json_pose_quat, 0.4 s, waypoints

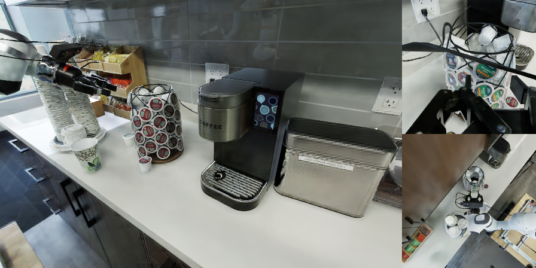R 531 138 273, 59 -71 -39, -77 -64 0, 60. Camera 171 -542 462, 70 54 -47, 60 -80 -3
{"arm": {"position": [0.531, 0.138, 0.273], "rotation": [0.236, 0.754, -0.354, 0.500], "gripper": 0.060}}

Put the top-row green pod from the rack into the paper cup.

{"arm": {"position": [0.567, 0.092, 0.246], "rotation": [0.233, 0.756, -0.350, 0.502]}}
